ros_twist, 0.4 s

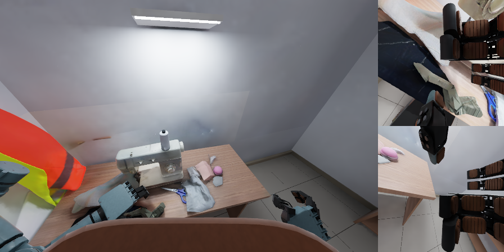R 272 -423 178, 80 0 -60, 2 100 3, 71, tips -75 -65 114, -91 -147 119, -68 -160 116, -14 -82 62, 5 -92 53. L 270 271 102, 5 20 -98, 95 -31 -1, 82, tips -75 66 113, -91 160 115, -68 172 112, -12 81 59, 8 92 54. Base. Camera 54 0 711, 84 0 -55, 0 -100 -1

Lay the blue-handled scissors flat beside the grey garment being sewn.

right_twist: {linear: {x: 0.000, y: 0.000, z: 0.000}, angular: {x: 0.00, y: 0.00, z: 0.00}}
right_gripper: {position: 0.073}
right_thumb: {thumb_x: 0.000, thumb_y: 0.000, thumb_z: 0.000}
right_index: {index_x: 0.000, index_y: 0.000, index_z: 0.000}
right_middle: {middle_x: -0.001, middle_y: -0.002, middle_z: 0.000}
right_ring: {ring_x: 0.000, ring_y: 0.000, ring_z: 0.000}
right_little: {little_x: 0.000, little_y: 0.000, little_z: 0.000}
left_twist: {linear: {x: -0.001, y: 0.001, z: 0.036}, angular: {x: 0.00, y: 0.00, z: 0.00}}
left_gripper: {position: 0.086}
left_thumb: {thumb_x: 0.000, thumb_y: 0.000, thumb_z: 0.000}
left_index: {index_x: 0.000, index_y: 0.000, index_z: 0.000}
left_middle: {middle_x: 0.000, middle_y: 0.000, middle_z: 0.000}
left_ring: {ring_x: 0.000, ring_y: 0.000, ring_z: 0.000}
left_little: {little_x: 0.000, little_y: 0.000, little_z: 0.000}
cmd_vel: {linear: {x: 0.000, y: 0.000}, angular: {z: 0.000}}
